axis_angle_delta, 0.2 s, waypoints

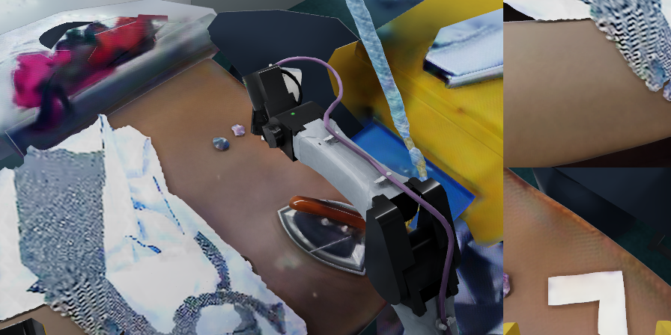R 613 -222 124, 66 -34 -67, -47 -88 -1, 55. L 272 277 306, 47 -1 -88, 0 -100 1, 93. Camera 76 50 805, 53 -21 -82, -36 -93 0

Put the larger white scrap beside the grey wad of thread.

right position: -4.4 -5.8 0.0; rotation: -0.16 0.13 -0.98 16.8; gripper: 5.6
left position: 0.0 0.0 0.0
